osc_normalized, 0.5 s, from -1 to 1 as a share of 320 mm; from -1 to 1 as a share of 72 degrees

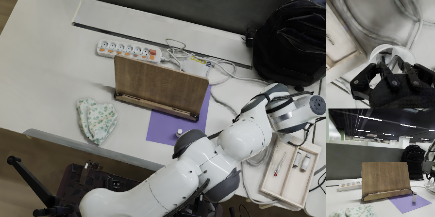R 578 -500 43, 9 12 -99, 60 79 15, 40. Camera 119 -118 1322, 29 8 -96, 26 -97 0

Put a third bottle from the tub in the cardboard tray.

[0.000, 0.001, 0.002, 0.000, 0.000, 0.000, 0.09]
